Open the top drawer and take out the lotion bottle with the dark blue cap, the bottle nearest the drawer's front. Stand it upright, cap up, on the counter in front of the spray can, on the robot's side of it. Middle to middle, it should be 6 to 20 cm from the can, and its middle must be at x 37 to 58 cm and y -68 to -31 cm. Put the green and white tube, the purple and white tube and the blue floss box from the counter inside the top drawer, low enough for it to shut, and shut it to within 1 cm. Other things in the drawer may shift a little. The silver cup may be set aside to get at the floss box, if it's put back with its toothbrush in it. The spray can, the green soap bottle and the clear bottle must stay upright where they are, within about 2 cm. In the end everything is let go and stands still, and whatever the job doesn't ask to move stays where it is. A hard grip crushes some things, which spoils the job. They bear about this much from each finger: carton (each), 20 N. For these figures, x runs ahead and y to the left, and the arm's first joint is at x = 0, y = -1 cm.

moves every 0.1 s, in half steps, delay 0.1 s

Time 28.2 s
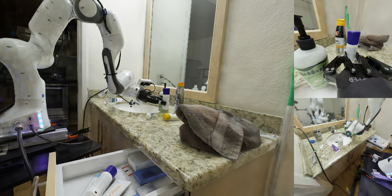C507 R525529453588515454454499411037e421423428

R494540503
R493536505
R492536503
R492536503
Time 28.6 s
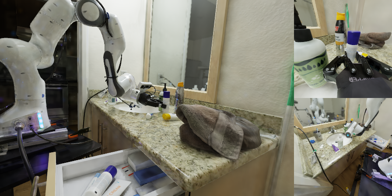C507 R525533453587515454454499411037e424426428

R492536503
R492534503
R492528503
R492524503
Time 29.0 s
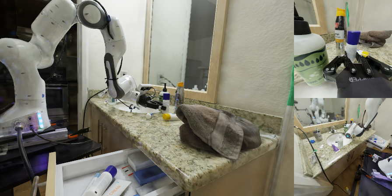C507 R526536453587515454454499411037e425428429

R492518501
R492516501
R490516501
R490516501
R490514501
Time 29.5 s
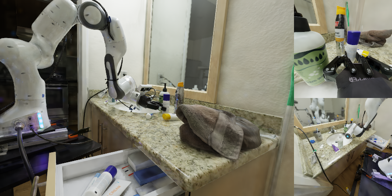C507 R526537453587515454454499411037e426428429

R492512501
R494506501
R494506501
R494506501
R494506501
R494506501
R494506501
R494506501
R494506501
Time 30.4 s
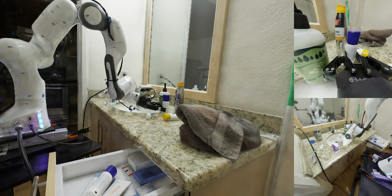C507 R525538453587516454454499411037e426429429

R494506501
R494506499
R496506499
R496506499
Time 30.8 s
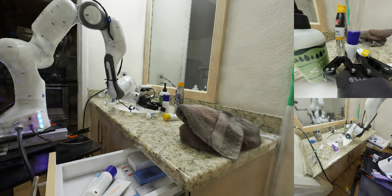C507 R525538453588517455454499411037e426428429

R498506498
R498506498
R498506498500500500524
R498506498500500500524
R498506498500500500524
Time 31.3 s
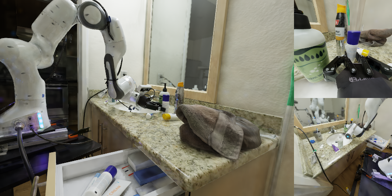C507 R525539453588517455455499411040e426428429

R502496498498500498517
R512484498497502494507
R514478500497502494500
R514478500497502494500
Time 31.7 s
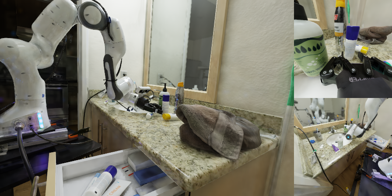C507 R523541453587519455455498411060e426428429

R512482502
R508488501
R504492501
hold
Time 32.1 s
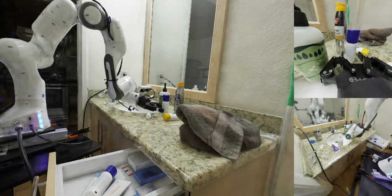C507 R525539453588517455454499411060e426428429

hold
R489492506
R477482511
R460466520
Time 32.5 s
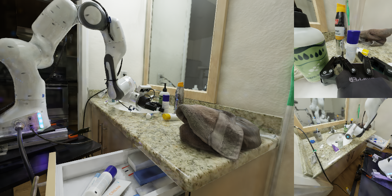C507 R525538453588516455454499411060e426428430

R441450524
R424442521509508507500
R413436512516514512500
R417442499527522517490
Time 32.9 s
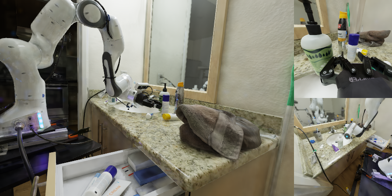C507 R520534458587517454454500411060e422425431

R426454488533526522490
R436468476540528525492
R446478471542530527500
R449486469542530527500
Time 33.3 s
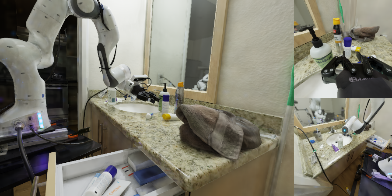C507 R511528459579532448443509419050e414416430

R452490470542530527500
R454492474542528525500
R456492476542528525500
R459492477542530525500
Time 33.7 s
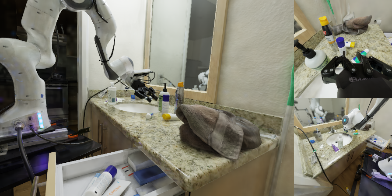C507 R506527456566551445430517431050e407410425

R459492477544530524500
R463494479544530524500
R467494480544528524500
R471494480541528523500
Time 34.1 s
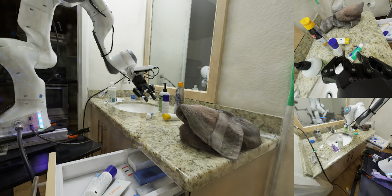C507 R502527452550569448418520447050e402407422

R475496479541528523500
R477498481543530522500
R481498480543530522500
R487500480543530522500
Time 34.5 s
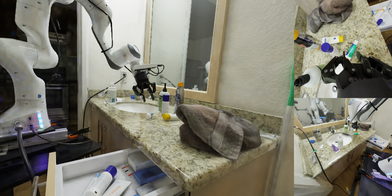C507 R499527449534584457408519464050e399405419

R493500481543528520500
R498500482543528520500
R502502482543528520500
R504502483541528519500
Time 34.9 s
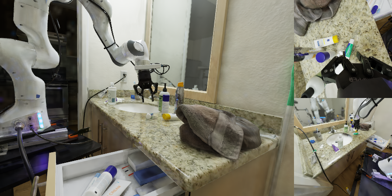C507 R498529445518594471402513482050e398404415

R507502489539524517500
R507504495534522513500
R508506501534520513500
R508508501532518514500
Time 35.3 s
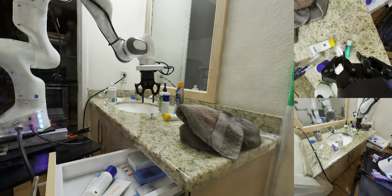C507 R498529441507598484400507497050e398404412

R510508501532518514500
R508506503526514511500
R507502505519510507500
R506500511513506506500
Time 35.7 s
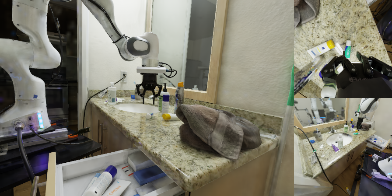C507 R498530439501600495400502505050e400406409

R502496514511502505500
R502494514508502503500
R501494510508502503500
R501494504506502503500
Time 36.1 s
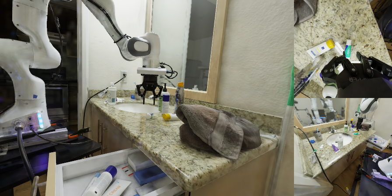C507 R499531440500600498400501507050e401406407

hold
hold
hold
hold
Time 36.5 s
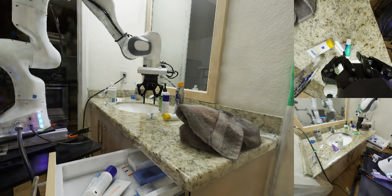C507 R499530440499600500400499507050e401406406

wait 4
R504528497498504498500
R505554493498510500500
R507580493498512498500
R511600492497512496500
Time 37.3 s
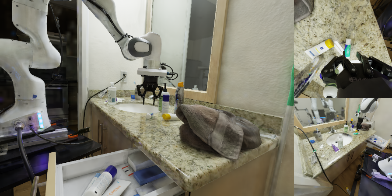C507 R498533440498600501400498509050e403408405

R512590496497508496500
R510576501497506496500
R510546501497504494500
R512524500495502493500
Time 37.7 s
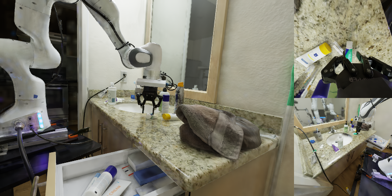C507 R498544440496600502401496512050e409412402

R514510498495502493500
R514506498495502493500
R514506496495502493500
R512508496495502493500
